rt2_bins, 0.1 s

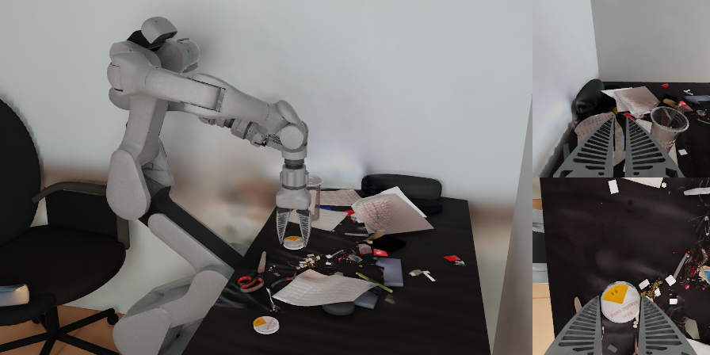R 480 -85 56, 1 0 -100, 100 7 1, 63. L 353 309 208, 91 12 -40, 13 -99 0, 17. Camera 967 -1665 860, -32 88 -34, 94 34 0

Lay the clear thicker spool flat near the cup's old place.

0 128 139 127 128 128 126 127 128 128 128 128 128 128 216
